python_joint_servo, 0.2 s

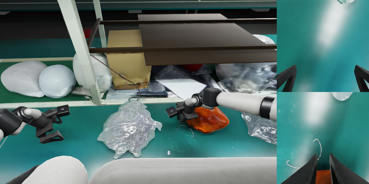R joints -38 47 -63 -92 -19 13 -58, 458 -167 56, -4 16 -99, 95 31 1, 19. L joints 47 76 48 -123 10 22 -71, 369 401 118, 13 -28 -95, -91 -42 0, 89. Torso joints 673. Base. Camera 63 59 672, 70 -1 -71, -1 -100 0
right.servo_j([-0.665, 0.813, -1.106, -1.600, -0.329, 0.234, -1.007])
right.gripper.move(0.019)
left.servo_j([0.814, 1.334, 0.835, -2.145, 0.170, 0.392, -1.247])
left.gripper.move(0.089)
torso.move(0.673)
base.move(0.000, 0.000, 0.000)

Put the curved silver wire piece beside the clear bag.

right.servo_j([-0.639, 0.794, -1.095, -1.552, -0.348, 0.204, -0.985])
right.gripper.move(0.015)
